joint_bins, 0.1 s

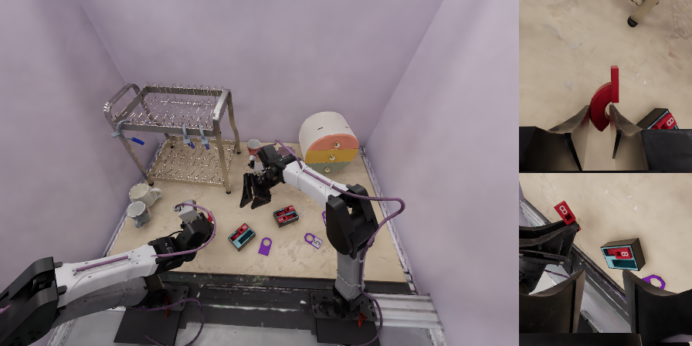R joints 33 112 92 -46 -34 25, 295 20 138, -4 65 -76, 27 -72 -64, 49. L joints -48 59 19 -4 -41 -56, 234 172 67, 84 3 -54, 24 -92 32, 24. Camera -91 -47 801, 63 4 -78, 4 -100 -1

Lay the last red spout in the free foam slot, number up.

128 128 127 132 124 122 141 116 138 130 138 116 122 34
